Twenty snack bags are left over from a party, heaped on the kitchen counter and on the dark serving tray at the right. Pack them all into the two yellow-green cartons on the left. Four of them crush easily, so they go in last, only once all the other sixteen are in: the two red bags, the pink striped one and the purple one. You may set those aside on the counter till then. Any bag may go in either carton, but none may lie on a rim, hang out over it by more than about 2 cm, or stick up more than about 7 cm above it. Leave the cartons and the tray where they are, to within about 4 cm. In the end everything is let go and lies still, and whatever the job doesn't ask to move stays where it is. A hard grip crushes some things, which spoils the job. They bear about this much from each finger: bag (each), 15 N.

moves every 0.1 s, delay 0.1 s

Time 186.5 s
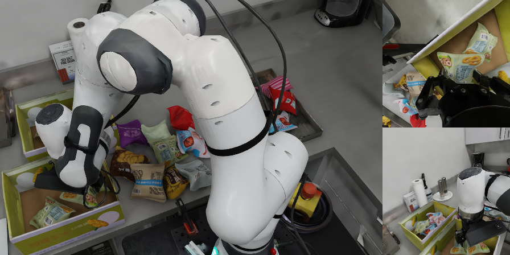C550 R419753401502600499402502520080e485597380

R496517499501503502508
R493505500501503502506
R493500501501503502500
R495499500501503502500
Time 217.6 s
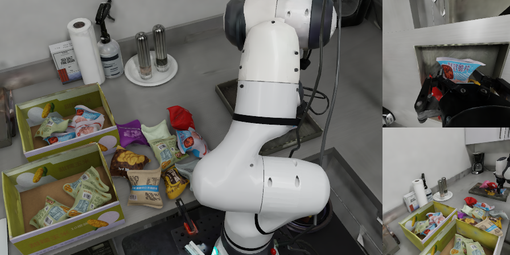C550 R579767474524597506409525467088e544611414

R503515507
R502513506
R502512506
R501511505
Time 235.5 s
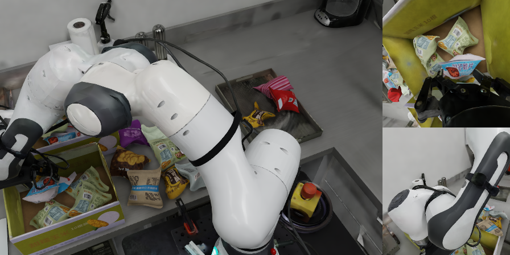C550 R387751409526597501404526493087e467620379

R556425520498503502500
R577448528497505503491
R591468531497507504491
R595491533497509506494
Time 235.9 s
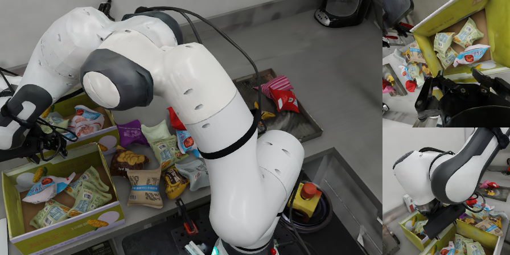C550 R401731417525597500403525497081e479603379

R595506533498510507500
R592513534499510508500
R589514534499510508500
R586512535499509509500
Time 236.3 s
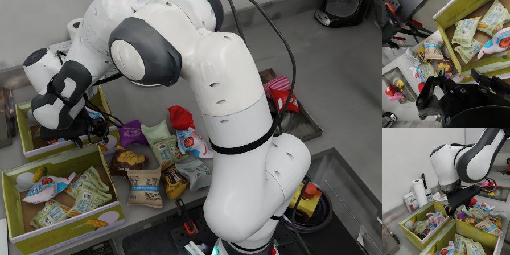C550 R430732429522597495403523508079e493593382

R584510536500509509500
R583510538500510509500
R582510539501510509500
R581510540501510508500
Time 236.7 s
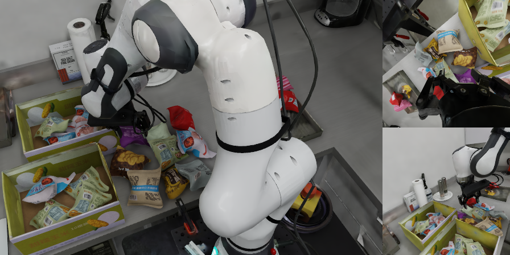C550 R458736441516598491403518518079e504589385

R580510542501510508500
R579510543501510508500
R579511545502509508500
R580513546502509507500
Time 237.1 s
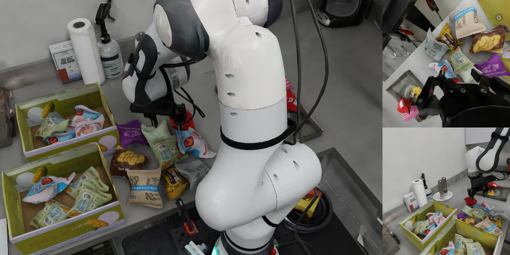C550 R485740452510599488405513530079e513588389

R580515548502509507500
R580518549502510506500
R580520553502510506500
R580522556502510506500
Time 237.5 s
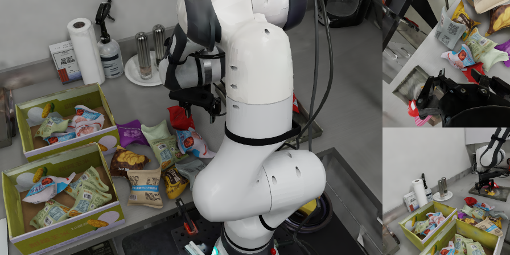C550 R511742462502599487409508540079e523590394

R581524557502509505500
R582524557501509505500
R583525557500509505500
R580524555500509505500
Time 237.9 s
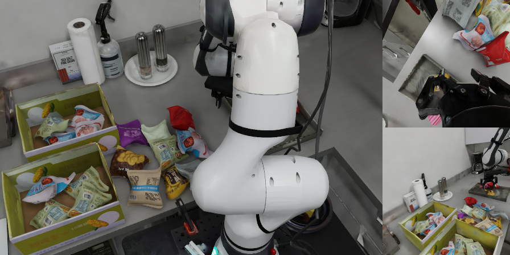C550 R537746475496599488414503551079e534596402

R578523554500509505500
R564521547500507504500
R550519540500505503500
R529516530501502502500
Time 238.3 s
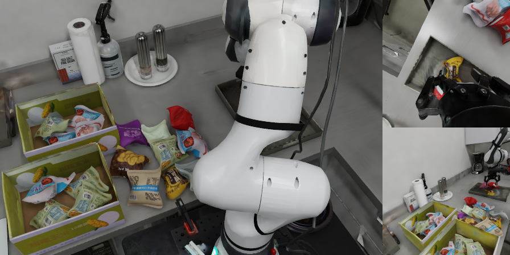C550 R560749486490599488420499560079e544605409

R513513522
R504510515
R501508512
R501506510
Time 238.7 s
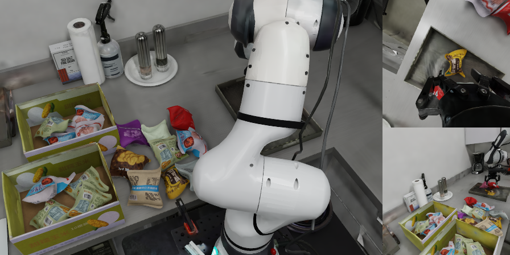C550 R565752490489599488421498561079e547609412

R501505508
R502504505
R503503502
R503501500
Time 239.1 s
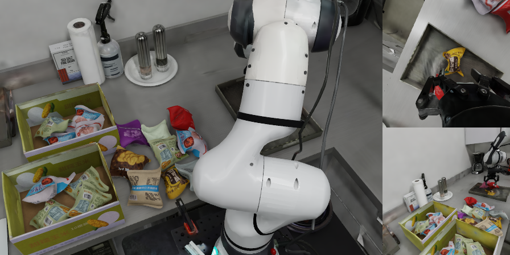C550 R565753493488599489420497560079e547611413

R502500499
R501499499
R500498499
R500499499
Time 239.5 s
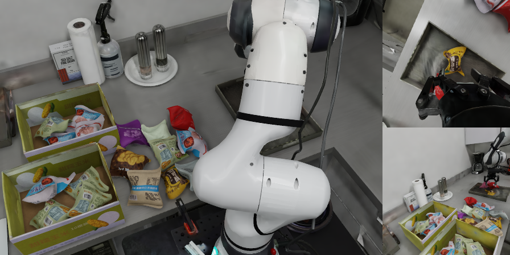C550 R566753493489599489420498560079e547612414

R499499499
R499499499
R499499499
R500499499
R500499498
R500499498
R500499498
R500499498
R500499498
R500499499
R500499499
R499499499
R499502498
R499505498
R499507498
R499509499
R499511500
R500513502
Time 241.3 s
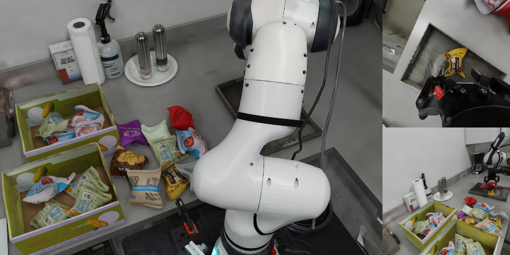C550 R565754491488599488420498560079e546612414

R500515503
R500517504
R500518505
R500516506
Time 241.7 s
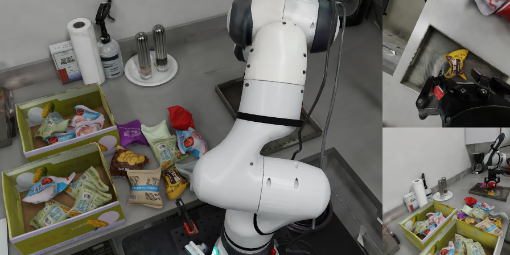C550 R565756490488598487420499561079e547613414

R500516507
R500516508503499500500
R499517508503499500500
R499517508503499500500
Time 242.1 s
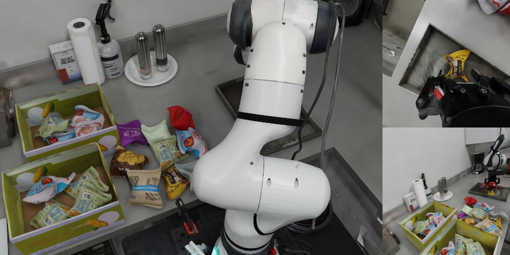C550 R565759489488598486420499560079e547614415

R499518509503500500500
R498518509503500500500
R498518510503500500500
R498518510503499500500
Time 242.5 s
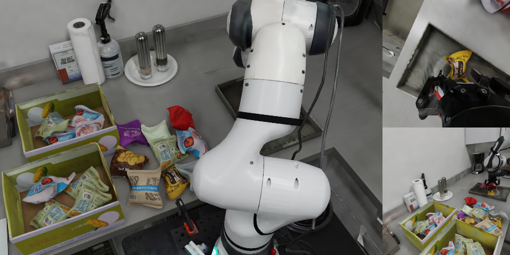C550 R565762488488598486420499561079e547615416

R499518510503499500500
R499519511503499500500
R499519511503500500500
R499519511503500500500
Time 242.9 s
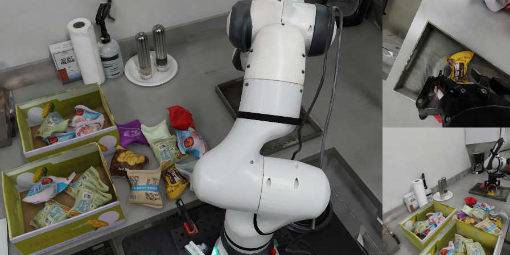C550 R564764488488598486420499560079e547617416

R498519511503500500500
R498519511503500500500
R498518512503500500500
R499516512504500500500
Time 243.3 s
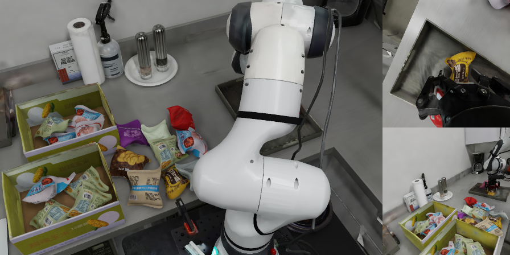C550 R564767487488598486420499560079e547619417

R499514512504500500500
R499511512503500500500
R499509511503499500500
R499508512503499500500
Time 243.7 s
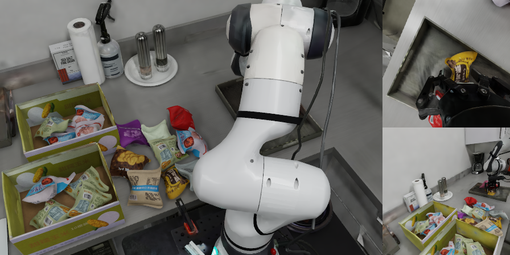C550 R564769488488598486420499560079e547620418

R499508511503499500500
R500508509
R501507506
R501504503
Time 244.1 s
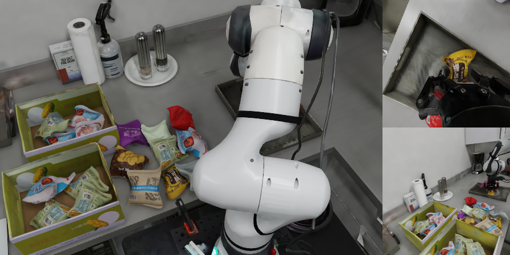C550 R563771490489599488420498560079e547622419

R501501502
hold
R501498500
R500498499
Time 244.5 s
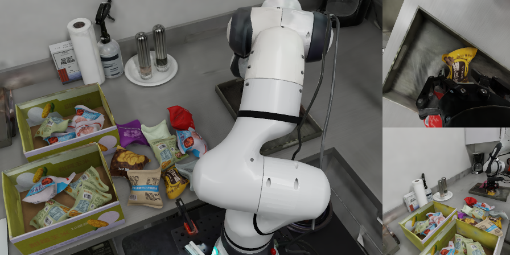C550 R564772491488599489420497560079e548623419

R500498498
R499499498
R499499498
R500499498
R500499498
R500499498
R500499498
R500499498
R500499498
R500499498
R500499498
R500499498
R500498498
R500498498
R500498499
R500498499500500500479
R500497499500500500479
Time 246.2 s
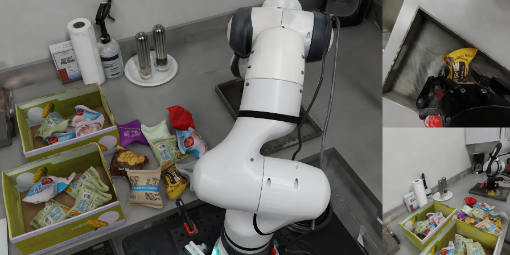C550 R564772491488599489420497560077e548623419

R500498499500500500482
R500498499500500500492
R500499499500501500494
R500500500500501500494
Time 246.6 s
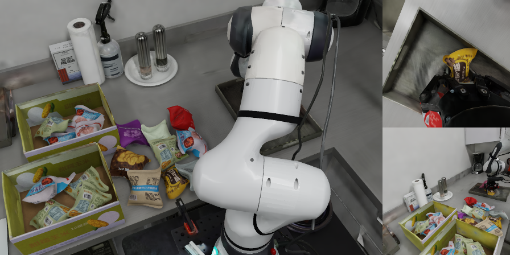C550 R564771490488599489420497560057e548622419

R500501500500501500494
hold
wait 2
R500501500500501500506
R500501500500501500506
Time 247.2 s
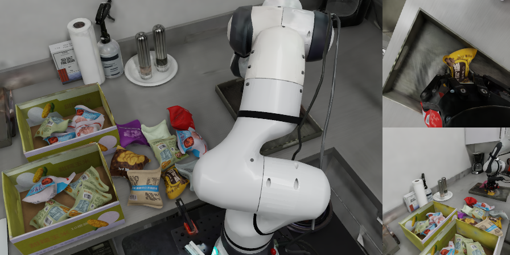C550 R564771490488599489420497560052e548622419

hold
hold
R501500502500500500493
R500500502500500500493
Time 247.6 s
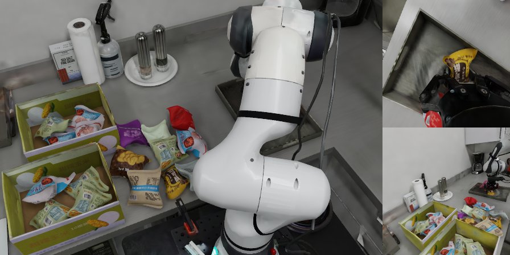C550 R563771490488599489420497560057e548622419

hold
hold
hold
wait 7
R500501500500500500506
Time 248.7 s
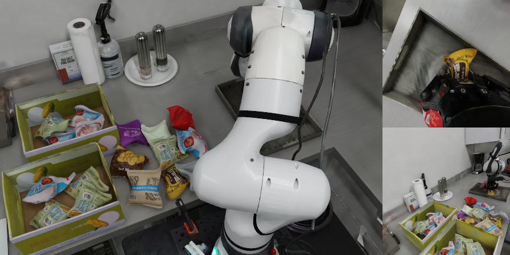C550 R564771490488599489420497560051e548622419

R500501500500500500506
hold
hold
R500501500500500500493
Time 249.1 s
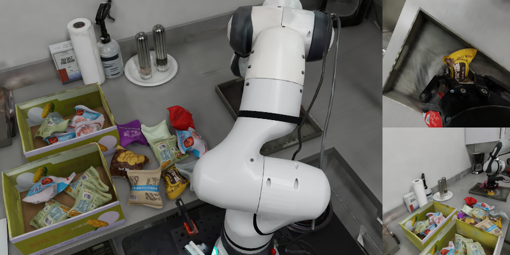C550 R564771490488599489420497560057e548622419

R500502500500500500493
hold
hold
hold
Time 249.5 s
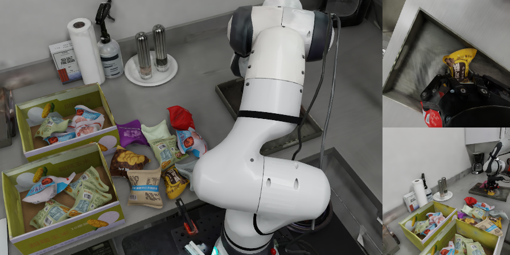C550 R564771490488599489420497560050e548622419

hold
hold
R500501499500500500506
R500501499500500500506
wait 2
R500498502500500500493
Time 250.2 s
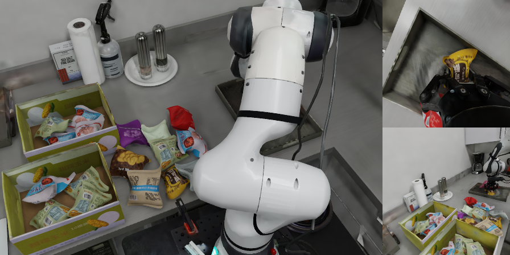C550 R564772490488599489420497560056e548623419

R500498502500500500493
R500498501
hold
hold
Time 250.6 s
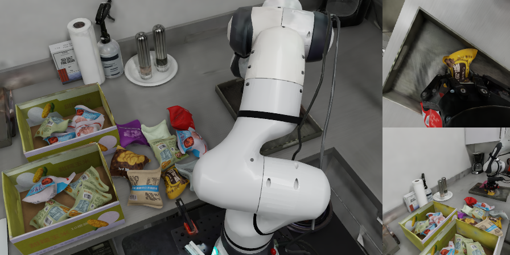C550 R564772490488599489420497560049e548623419

hold
R500499500500500500506
R500498500500500500506
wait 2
R500499499500500500494
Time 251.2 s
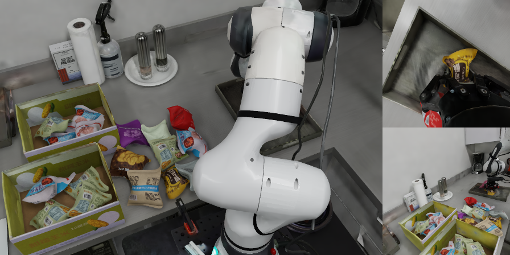C550 R564771491488599489420497560055e548623419

R500499499500500500494
R500499499500500500495
hold
hold
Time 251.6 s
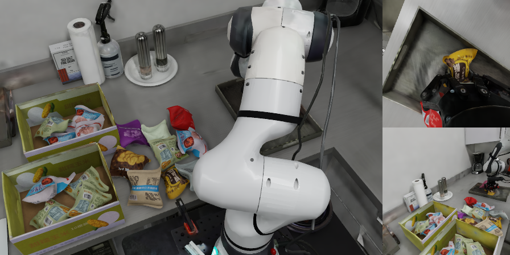C550 R564771491488599489420497560049e548623419

hold
R500499499500500500506
R500499499500500500506
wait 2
R500499499500500500494
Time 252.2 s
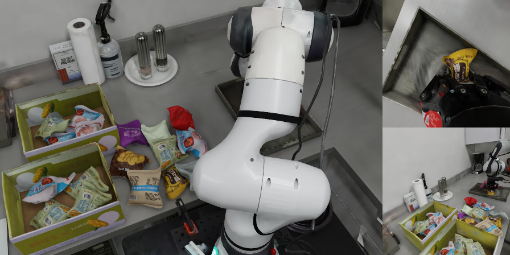C550 R564771491488599489420497560055e548623419

R500499499500500500494
hold
hold
hold
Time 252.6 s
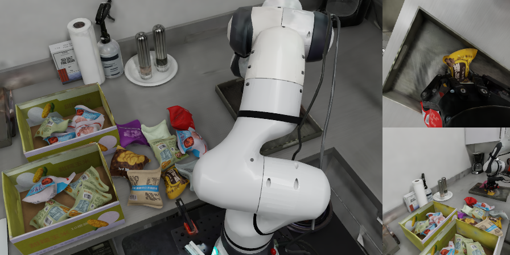C550 R564771491488599489420497560049e548623419

hold
hold
R500500499500500500506
R500500499500500500506
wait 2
R500500501500500500493
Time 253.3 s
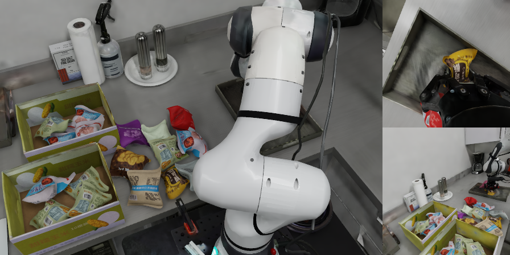C550 R564771490488599489420497560055e548622419

R500500501500500500493
hold
hold
hold
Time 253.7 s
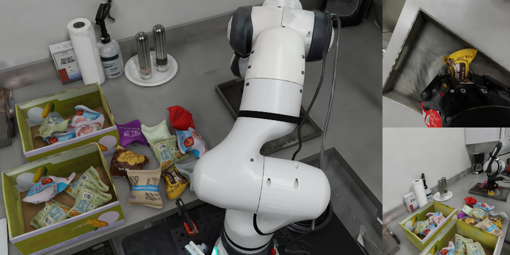C550 R564771490488599489420497560048e548622419

hold
R500500500500500500506
R500500500500500500506
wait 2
R500501500500500500494
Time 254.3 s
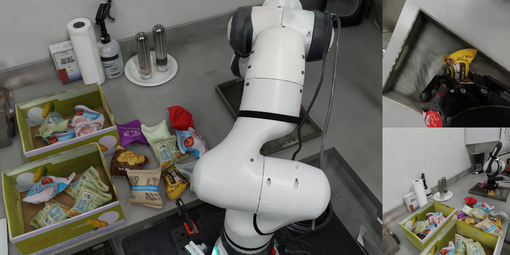C550 R564771490488599489420497560054e548622419

R500501500500500500494
hold
hold
hold
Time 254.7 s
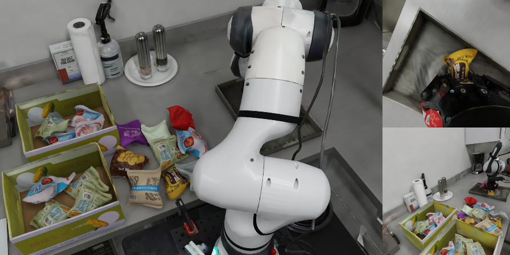C550 R564771490488599489420497560048e548622419

hold
R500501500500500500505
R500500500500500500505
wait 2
R500501501500500500494
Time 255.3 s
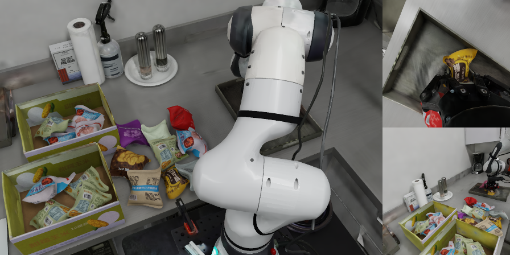C550 R564771490488599489420497560054e548622419

R500501501500500500494
hold
hold
hold
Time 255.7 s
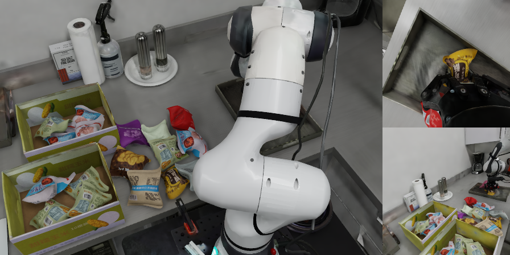C550 R564771490488599489420497560048e548622419

hold
R500499500
R501498499
R502495496
R503491493
R505484487
R508476482
R509463478
R509453476
R506441479
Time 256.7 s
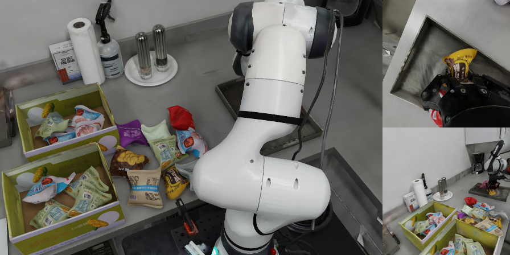C550 R566767487489599489421498561048e548617416

R503433483
R501438487
R500447489
R500466489
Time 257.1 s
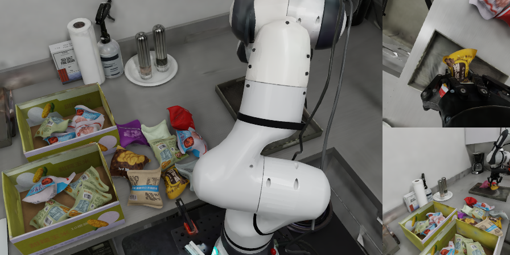C550 R567750485488599489422497562048e547606410

R501482490
R502492491500497499500
R503497493500497499500
R503497495500497499500
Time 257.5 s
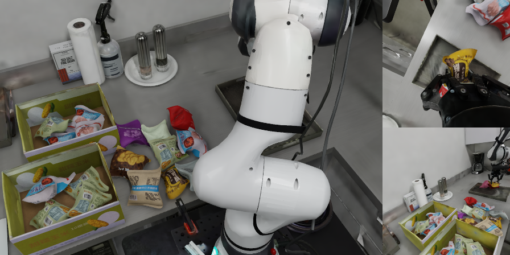C550 R566745483487599489422496562048e546602406

R504496497500497499500
R503495498500497499500
R502496499
R501497499
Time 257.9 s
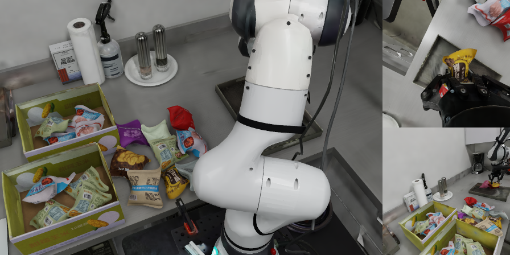C550 R567745483488599489421497561048e546601406

R500498499
hold
hold
hold
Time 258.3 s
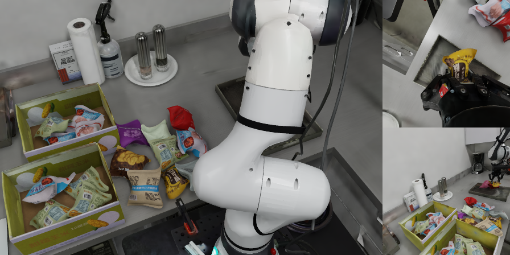C550 R567744482488599489420497560048e546601405

hold
R488498494501499500500
R477496488501498499500
R454492477502496499500
R436488470503495498500
R422484462504494498500
